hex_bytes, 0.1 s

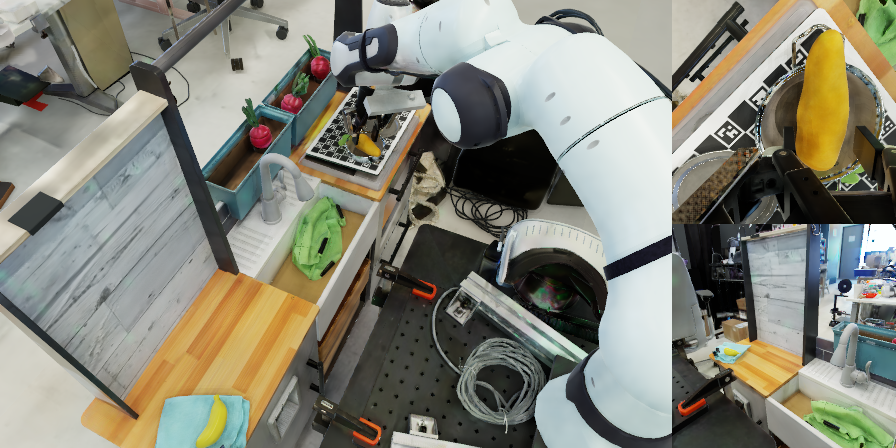R 72 829 901, -11 99 -6, -93 -13 -36, 44. Camera 915, 0 79 61, 100 0 0

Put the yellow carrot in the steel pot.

80480276D8008008007C9
